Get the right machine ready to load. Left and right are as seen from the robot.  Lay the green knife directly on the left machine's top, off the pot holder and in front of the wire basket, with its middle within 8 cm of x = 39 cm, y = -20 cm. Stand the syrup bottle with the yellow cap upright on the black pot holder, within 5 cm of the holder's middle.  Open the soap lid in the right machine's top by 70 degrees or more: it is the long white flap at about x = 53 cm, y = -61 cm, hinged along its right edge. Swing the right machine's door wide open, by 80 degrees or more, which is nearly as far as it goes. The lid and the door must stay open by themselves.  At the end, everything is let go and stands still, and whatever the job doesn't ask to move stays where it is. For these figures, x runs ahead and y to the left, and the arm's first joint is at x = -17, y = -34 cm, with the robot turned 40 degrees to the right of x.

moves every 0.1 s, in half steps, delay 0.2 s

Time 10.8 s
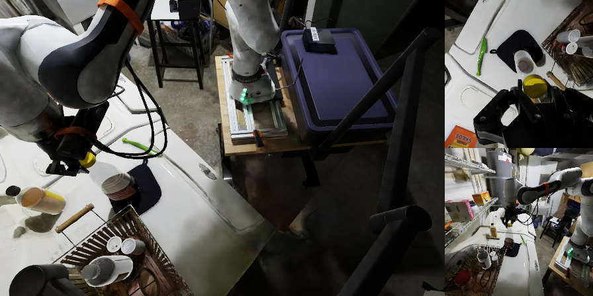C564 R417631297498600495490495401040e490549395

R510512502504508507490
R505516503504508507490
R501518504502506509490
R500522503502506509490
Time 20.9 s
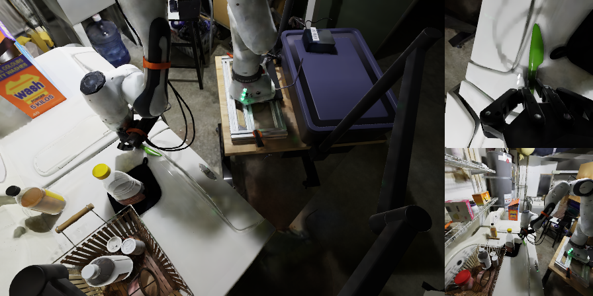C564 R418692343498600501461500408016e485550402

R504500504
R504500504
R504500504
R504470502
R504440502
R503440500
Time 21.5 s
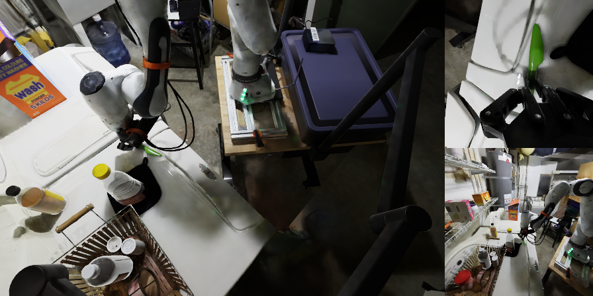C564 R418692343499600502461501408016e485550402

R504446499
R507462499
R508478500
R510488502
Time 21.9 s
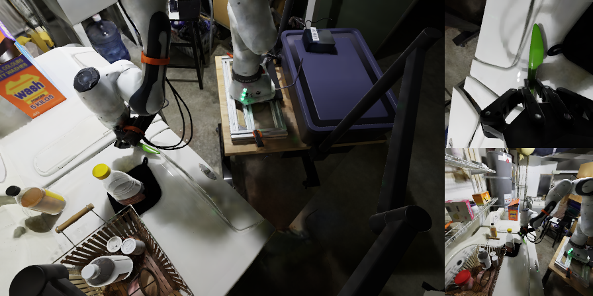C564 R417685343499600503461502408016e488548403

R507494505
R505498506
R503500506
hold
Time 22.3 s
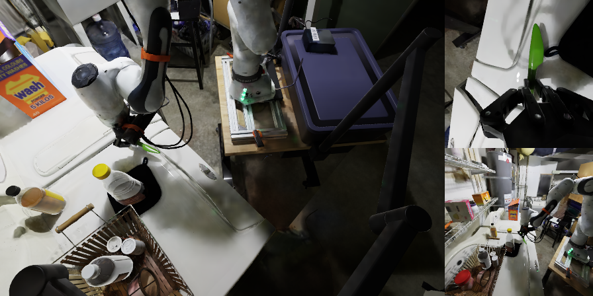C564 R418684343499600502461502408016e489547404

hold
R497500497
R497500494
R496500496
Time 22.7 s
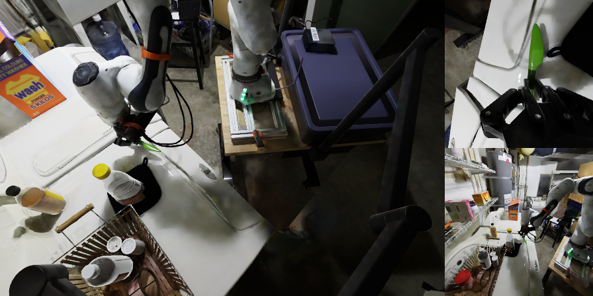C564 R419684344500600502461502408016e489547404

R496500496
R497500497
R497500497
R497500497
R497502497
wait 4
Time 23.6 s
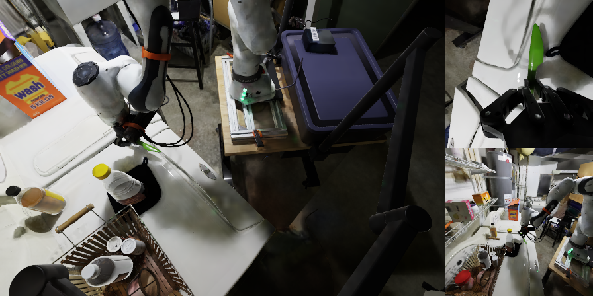C564 R418684343499600502461501408016e490546404

R526494490500504500490
R554488479500506500490
R575480473501508501490
R590478465503510503490
R594478461503512503490
R594482461503512503490
R590486457503514503490
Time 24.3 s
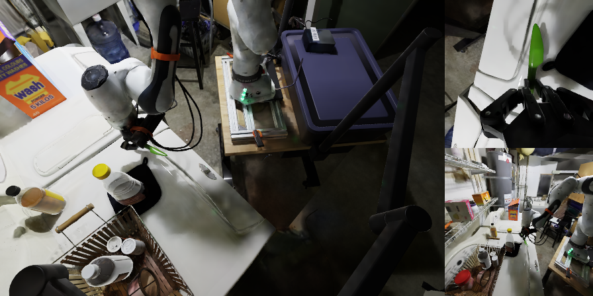C564 R431682337500600502458502409016e495545403

R586490453503514503490
R581492449501516501490
R574496442501516501490
R567500434501518501490
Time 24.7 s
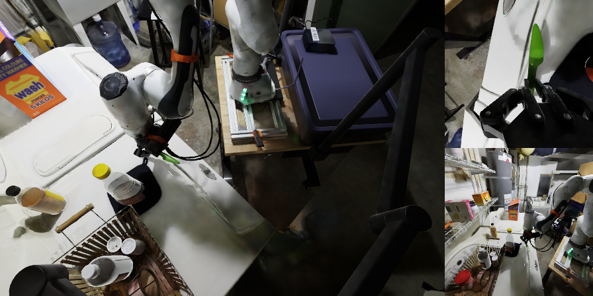C564 R442681330499600502454502411016e499543402

R561502433501518501490
R545512425500520500490
R528518424500520500490
R514526426500520500490
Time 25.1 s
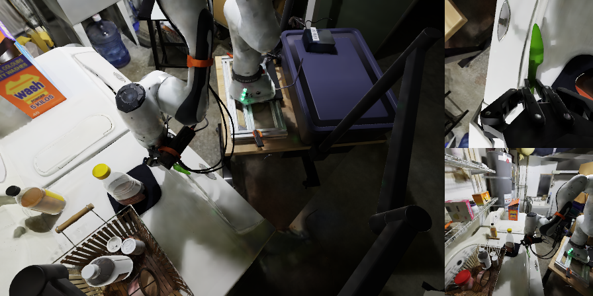C564 R453681321499600502448501415016e501543399

R503526444503514500490
R493532456503512500490
R486534464504510502490
R485534468503508503490
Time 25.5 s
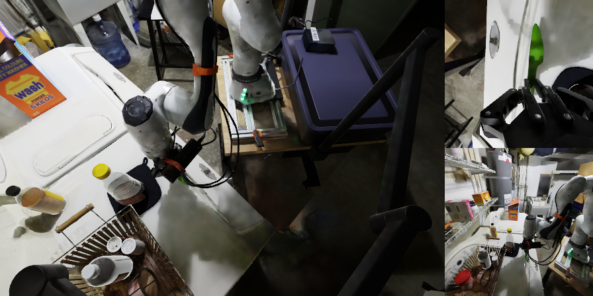C564 R456683313501600501442501419016e499545395

R483532469503506503490
R485526474503506503490
R486526478
R486526481
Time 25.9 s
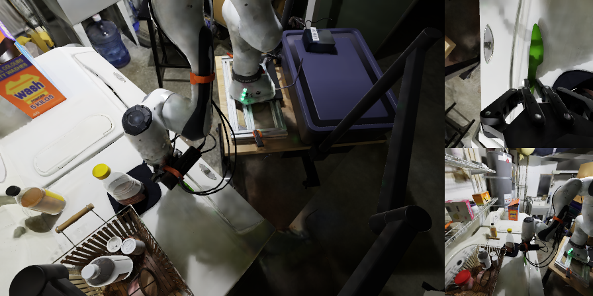C564 R455687310501600501439502421016e496548392

R485524484
R487524485
R487524485
R487520488
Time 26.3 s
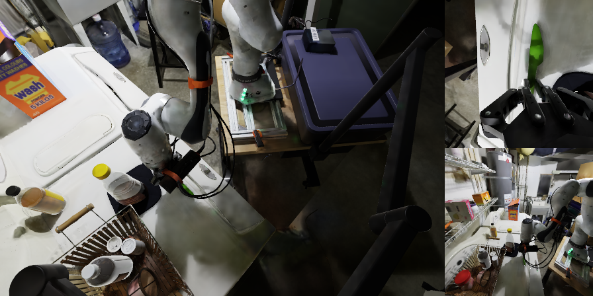C564 R455689309502600501438502421016e494549391

R488516489
R488512489
R489510491
R491508490501502504523
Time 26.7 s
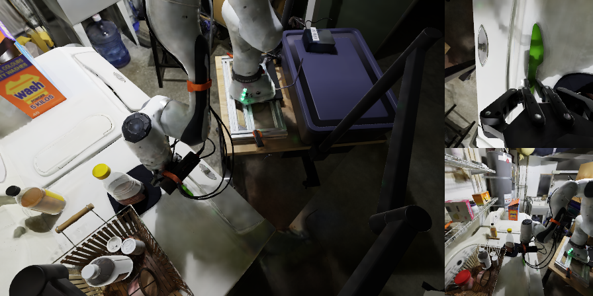C564 R455690309502600501438502421016e493550390

R492508491503502503523
R495506494501502501523
R497504497501500501516
R499502501500500500507
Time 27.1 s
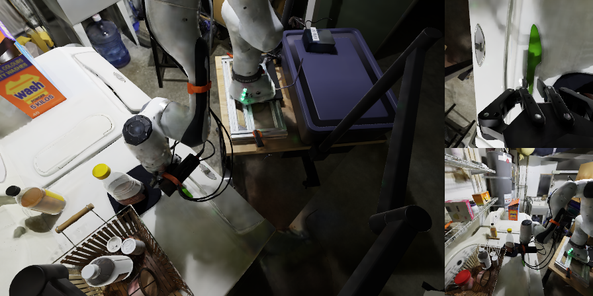C564 R454691307500600502438501422035e493551389

hold
hold
hold
hold
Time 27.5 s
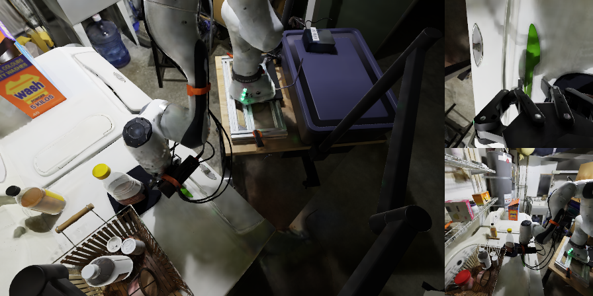C564 R453692308499600502437501422039e492551388

hold
hold
hold
hold
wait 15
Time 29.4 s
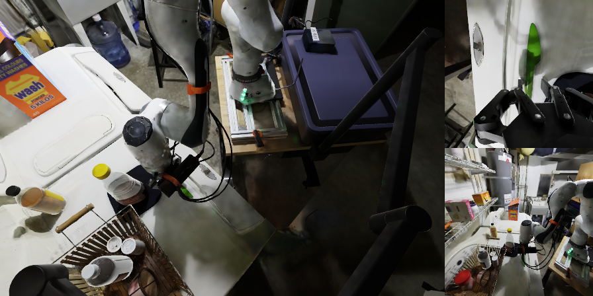C564 R453691308500600502438501422039e493550390

R501462516501488499500
R500422533503476500500
R491410556506464500500
R484410578508456500500
R474430588510450502540
R465450590511448501540
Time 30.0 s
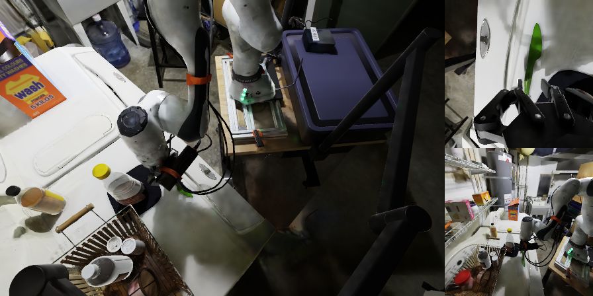C564 R452682311499600501450500413039e497547394

R453468585511448501540
R442478579511448498535
R457486554509462498527
R450492550509464498518
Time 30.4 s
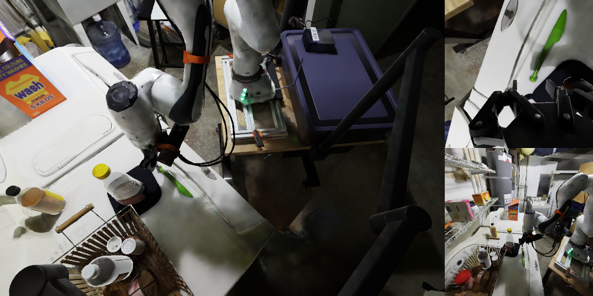C564 R443676325497600504477503403070e501542401

R443494548509462498510
R449494542509468498500
R435496544510466499500
R424496544511464501500
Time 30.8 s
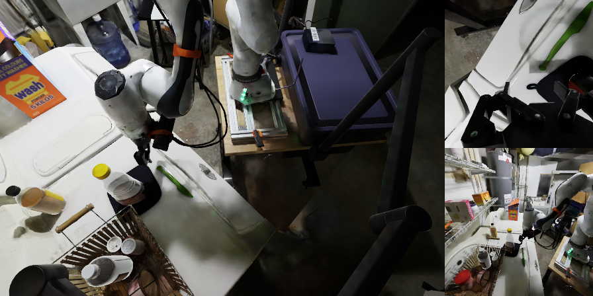C564 R436675331497600504495504400084e500542403

R424498538511466501500
R414502536511464501500
R407508534513462499500
R405512531513464499500
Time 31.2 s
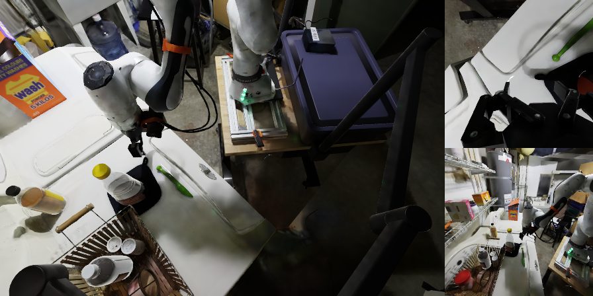C564 R428674337495600505509505401084e498543405

R399516531511464498500
R393518531511464498500
R392518532513464499500
R389520532513464499500
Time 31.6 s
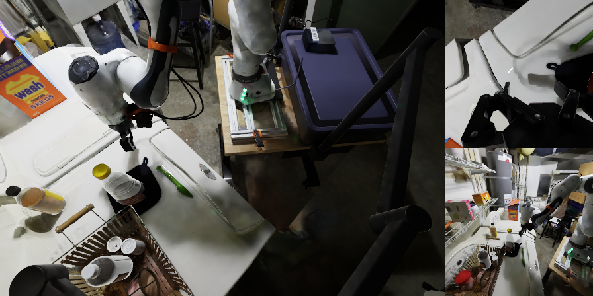C564 R416675342494600506527508404084e493545405

R388522530513464499500
R388524530513464499500
R411522520511474498500
R410524522513474499500
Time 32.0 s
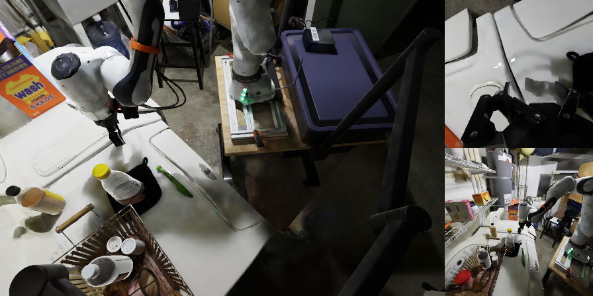C564 R403676347491599507544510411084e486548406

R408524523513472499500
R396526528513468499500
R412524525513476499500
R409532527513476499500
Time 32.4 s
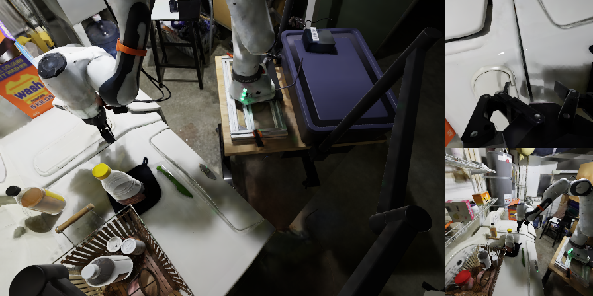C564 R392678350490599508556512418084e480552406

R408538529513476499500
R415536525511478501500
R425542524511482501500
R436544522511484501500
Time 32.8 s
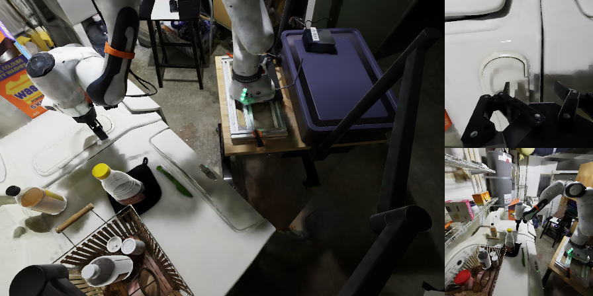C564 R380681354488599508566514426084e473557406

R454542514510490499500
R464538511508492500500
R470536508508496500500
R471536510508498500500
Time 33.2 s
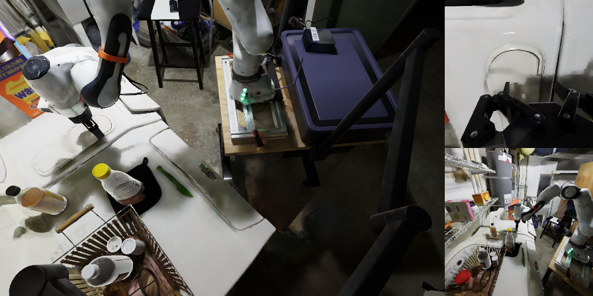C564 R376685356489599509569514429084e469560406

R474534510507498502500
R475534509508498503500
R475530509508498503500
R474528507507498505500
